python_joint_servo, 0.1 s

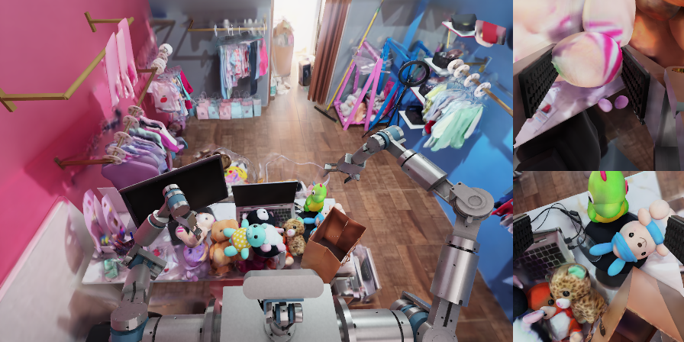R joints 36 70 -37 -57 126 71 45, 619 -319 387, 35 10 -93, -26 -94 -20, 93. L joints -135 -71 127 -113 -51 128 -27, 441 332 219, 5 -2 -100, -52 -85 0, 45. Camera -122 48 1290, 66 -1 -75, -2 -100 -1
right.servo_j([0.632, 1.218, -0.643, -1.000, 2.194, 1.231, 0.777])
right.gripper.move(0.093)
left.servo_j([-2.350, -1.247, 2.225, -1.978, -0.898, 2.235, -0.478])
left.gripper.move(0.045)

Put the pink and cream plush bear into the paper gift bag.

right.servo_j([0.623, 1.225, -0.646, -0.988, 2.193, 1.239, 0.772])
left.servo_j([-2.457, -1.266, 2.174, -1.978, -1.005, 2.335, -0.532])
left.gripper.move(0.028)
